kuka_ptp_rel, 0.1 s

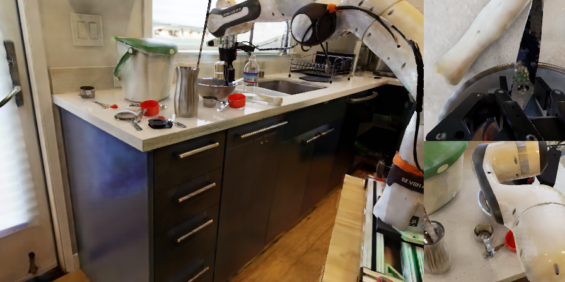R joints -17 54 -18 -49 7 102 -69, 685 -377 58, -8 -14 -99, -63 77 -6, 33. Camera 137 754 273, 45 -82 -35, -86 -50 7

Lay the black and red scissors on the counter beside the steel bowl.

PTP_REL {A1 0.01, A2 -0.33, A3 -0.04, A4 -0.18, A5 0.11, A6 -0.05, A7 0.08}
GRIP(0.0)
